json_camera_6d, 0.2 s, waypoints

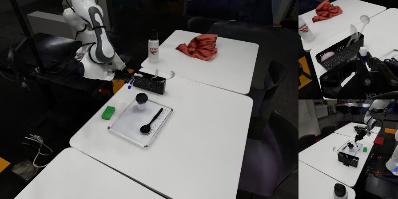R -96 -144 1219, 71 2 70, 50 69 -52, 17. Camera 929, 0 -75 -67
{"arm": {"position": [-0.096, -0.144, 1.219], "rotation": [0.494, -0.726, -0.478, 0.502, 0.688, -0.524], "gripper": 0.017}}

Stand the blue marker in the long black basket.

{"arm": {"position": [-0.086, -0.176, 1.238], "rotation": [0.423, -0.748, -0.511, 0.537, 0.662, -0.523], "gripper": 0.000}}
